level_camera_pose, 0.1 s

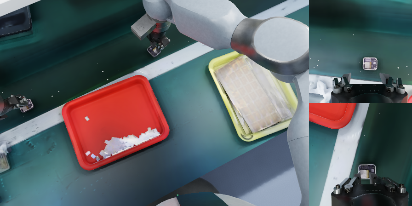R 6 907 470, -3 100 4, -68 -5 73, 20. L -445 858 227, -13 97 19, 84 0 54, 69. Camera 938, 0 96 28, 100 0 0
R502727367497600504432495573020 L389714307487597519584500554069

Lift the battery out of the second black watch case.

R505724369497600504433495574015
